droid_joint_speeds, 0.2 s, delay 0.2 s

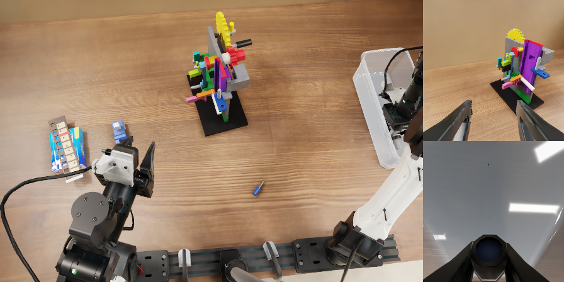R joints -34 127 93 -67 9 -36, 292 -469 17, -25 0 -97, 5 -100 -1, 28. L joints -19 9 18 -18 0 0, 217 172 246, 93 -33 -14, -33 -94 0, 44. Camera -41 47 891, 37 -2 -93, -8 -100 -1

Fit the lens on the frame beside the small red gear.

[-0.01, -0.12, 0.27, -0.37, -0.01, -0.01, 1.00, 0.00, 0.00, 0.00, 0.00, 0.00, 0.00, 0.53]
